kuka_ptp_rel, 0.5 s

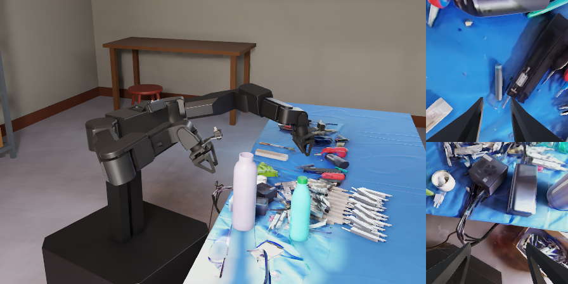R joints -93 35 80 -124 -84 -61 69, 551 -80 133, 54 28 -79, 46 -89 0, 67. L joints 101 -37 -104 61 109 74 -67, 700 391 71, 16 20 -97, 78 -63 1, 34. Torso joints 260. Base. Camera 1447 -1364 798, -54 77 -34, 82 57 0

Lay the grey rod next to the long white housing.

R: GRIP(68.1)
L: PTP_REL {A1 -4.62, A2 0.67, A3 2.99, A4 -4.84, A5 0.00, A6 -3.09, A7 4.00}
L: GRIP(34.6)
